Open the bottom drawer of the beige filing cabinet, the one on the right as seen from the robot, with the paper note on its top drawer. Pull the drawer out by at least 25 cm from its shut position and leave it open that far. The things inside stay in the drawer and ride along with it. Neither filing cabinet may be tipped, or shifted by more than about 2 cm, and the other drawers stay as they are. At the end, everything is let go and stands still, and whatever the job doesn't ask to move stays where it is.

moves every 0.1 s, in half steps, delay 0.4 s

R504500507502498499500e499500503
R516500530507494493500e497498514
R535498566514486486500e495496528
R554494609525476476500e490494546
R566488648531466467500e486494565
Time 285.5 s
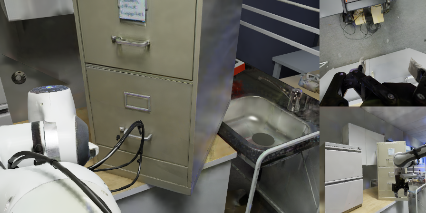C531 R447658370497599489402496482079e490577266

R573480680535458459500e481494583
R574470703538450453500e475496596
R569460717538444448500e471500604
R559450723536440442500e466504607
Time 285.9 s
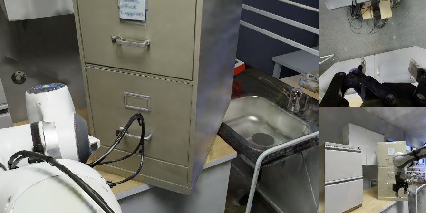C531 R453658378506600497403505476079e489576268

R545444721534438439500e463508607
R529440712528436438500e461512603
R512442694525438440500e462516598
R501444673520442443500e465518588
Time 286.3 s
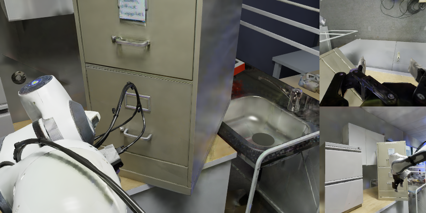C531 R465654405527594522416534458079e487576278

R493452647516448448500e469518576
R490460618511458456500e474516561
R492470585508470468500e480514545
R492480553504482481500e486510529
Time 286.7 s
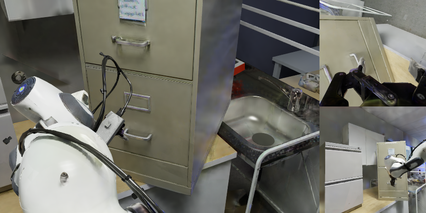C531 R470645436544575549450566444079e482577292

R493484533502488489500
R496486522501492494500
R498488518502494496500
R498490516502496496500
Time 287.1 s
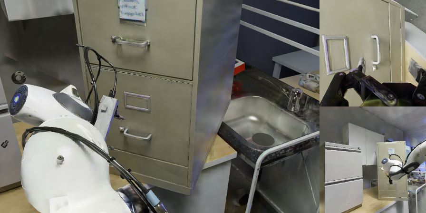C531 R469641449548565560472575441079e479579299

R498492516
R497494514
R498496511
R499498506
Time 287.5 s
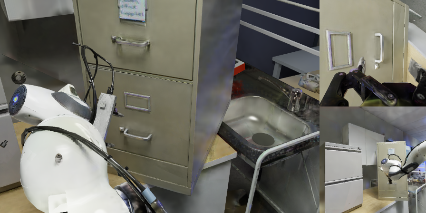C531 R469640450548564560474576440079e478579300

hold
hold
hold
hold
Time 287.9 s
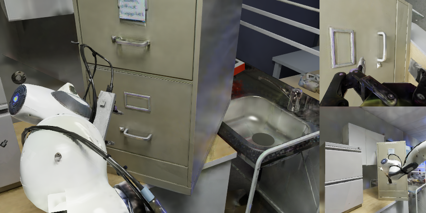C531 R469640451548563561476577440079e478580301

R515522512500498500460
R529544526500498500460
R540560534498498501460
R543570539498500501462
R539564536499500503470
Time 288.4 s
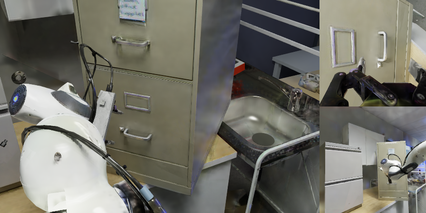C531 R469640452548563562476577441078e478580302

R532552534501500502478
R525538529502502503487
R520528525
R513520520
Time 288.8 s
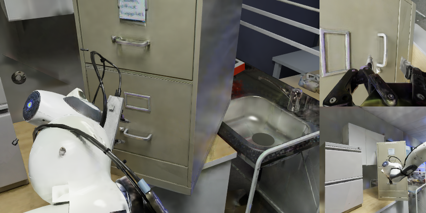C531 R474647456547563562478576439047e477581305

R512516518
R511514517
R513514515
R513514515
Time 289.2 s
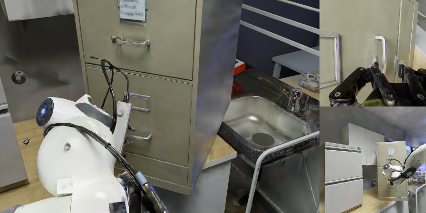C531 R478654461547563562478576439029e476583310

R514516517
R512512514
R508510512
R504506507
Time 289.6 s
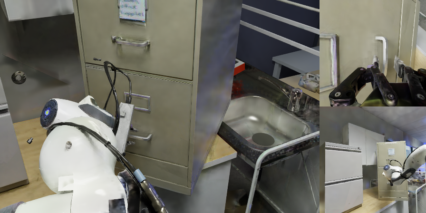C531 R479655462547563562478576439029e476584311

R503504505
R502502503
R504502502
R504502502
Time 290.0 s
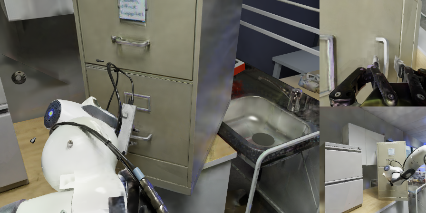C531 R480657464547563562478576439029e476585313

hold
hold
hold
R494500499
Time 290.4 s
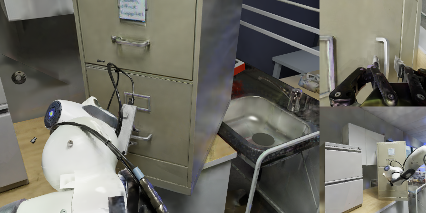C531 R480657464547563562477576440029e476585313

hold
hold
hold
hold
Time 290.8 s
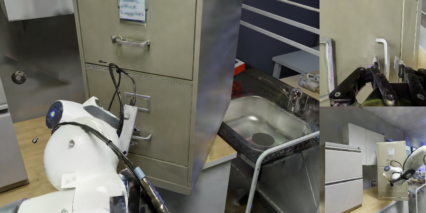C531 R481657464547563562476577440029e476585313

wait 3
R501500497499500498471
R501500497499500498471
R500500493499500498473
R499500491499500498481
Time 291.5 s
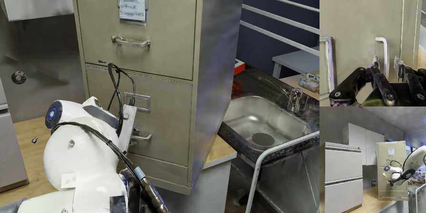C531 R480657464547563562476577440029e476585313

R493498471500500500487
R485498452500500500487
R475498423500500500487
R463498395
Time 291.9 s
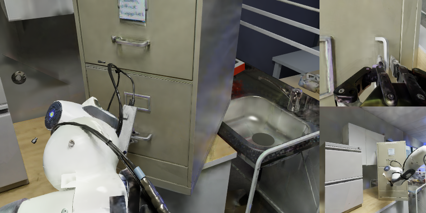C531 R480657464547563562476577440013e476585313

R455500369
R455500371
R451500359494500502490
R451500355494500502490
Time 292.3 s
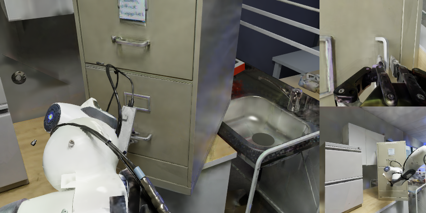C531 R479657463547561563477578442013e476584312

R449498349
R456498366
R455498364
R453498363
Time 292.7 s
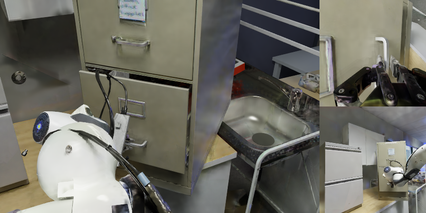C531 R475657452548561563477578442013e478581304

R453498358
R458498374
R458498369
R457498365
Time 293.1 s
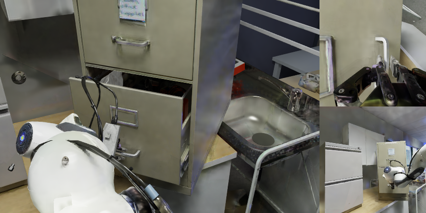C531 R471657440548562562477577441013e481578296

R456498359
R461498374
R461498370
R458498366
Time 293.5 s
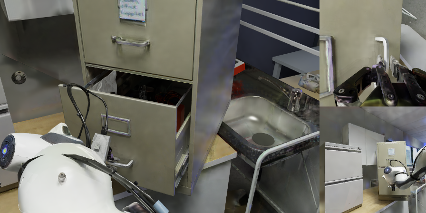C531 R467657430548562562477577441013e483577289

R458498362
R463498373
R465498379
R470498390
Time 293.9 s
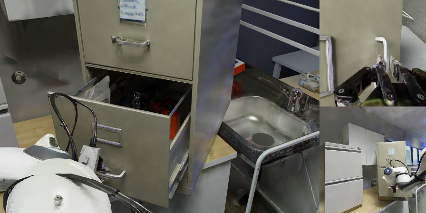C531 R462657418548561563477578441013e486576280

R475498401
R479498411
R481498419
R485498431
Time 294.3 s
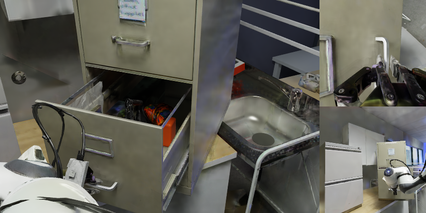C531 R458657408548561563477578441013e489576274

R492498445
R497498459
R500498468
R503498476
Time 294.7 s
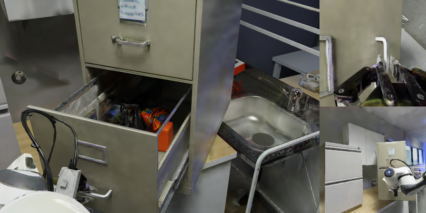C531 R455657401548561563477578441013e491576270

R504498481
R504498481
R504498481
R504498481
R504498481
R504498481
R504498481
R505498482
R505498482
R505498482
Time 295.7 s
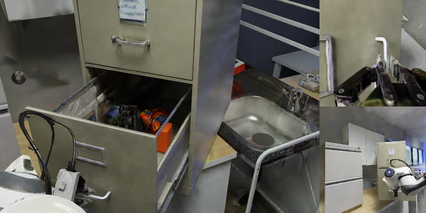C531 R455657400548562563477578441013e491576269

R505498482
R505498482
R505498482
R505498482
R503494479497498502522
R502492477497498502522
R494480466498498501537
R488474460497500499530
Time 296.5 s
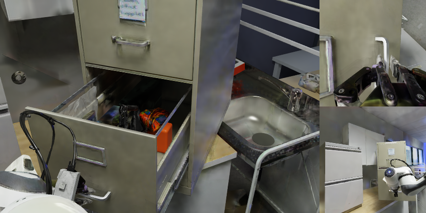C531 R455657400547562563477577441013e492576269

R478464450499500498540
R468458442498500497540
R477468455498500497535
R488480472498500497527
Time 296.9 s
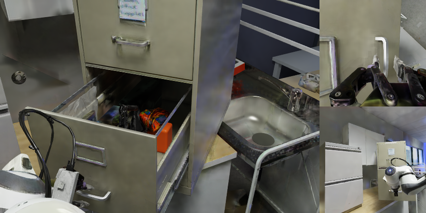C531 R454655398546563563476577441032e493577267

R501494490496500498519
R506504498495500496511
R506508501
R506508501
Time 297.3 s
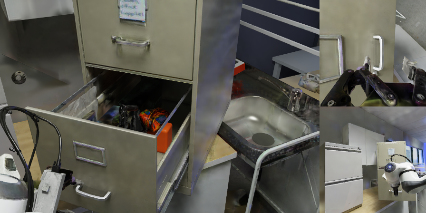C531 R449649390546562563476577441068e496578263

R504508502
R502506503
R501506504
R501504504
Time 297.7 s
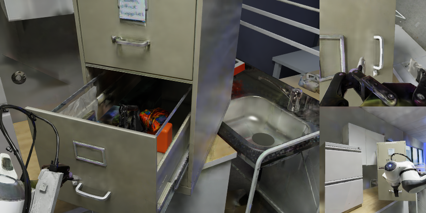C531 R449648390546563563477577440079e497578262

R499502506
R499500506
R498498504
R498496504
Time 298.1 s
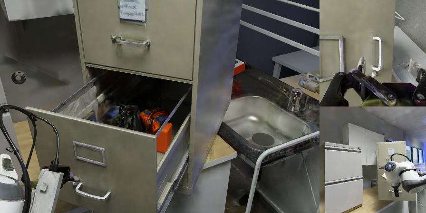C531 R450649390546563562477576440079e497578262

R497496502
R497496502
R497498502
hold
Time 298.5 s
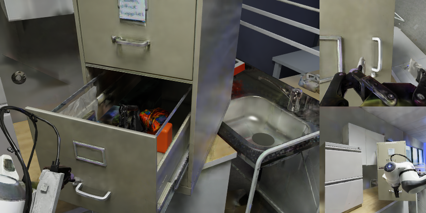C531 R450649390547563562477576439079e496578262

hold
hold
hold
hold
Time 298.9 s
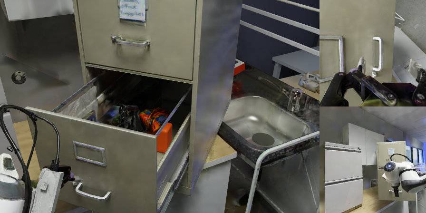C531 R450649390547563562477576440079e496578262

hold
hold
hold
hold
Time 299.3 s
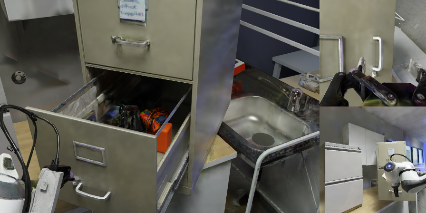C531 R450649390547563562477576440079e496578263

hold
hold
hold
hold
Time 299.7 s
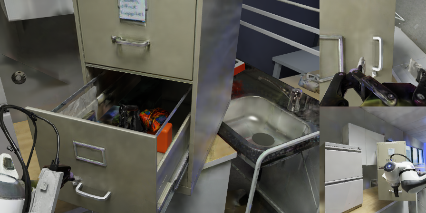C531 R450649390547563562477576440079e496578263

hold
hold
hold
hold
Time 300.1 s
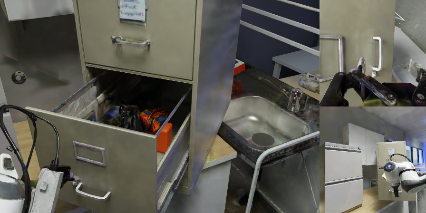C531 R450649390547563562477576440079e496578263

done
